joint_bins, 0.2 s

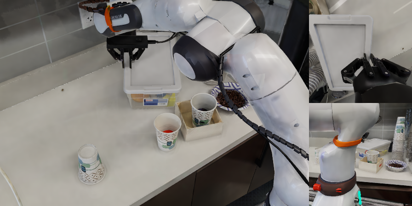R joints 20 47 -21 -79 18 122 25, 728 82 129, -2 1 -100, 47 88 0, 20. Camera -212 526 1021, 59 -35 -73, -51 -86 0

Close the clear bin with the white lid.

128 128 128 129 128 127 128 0
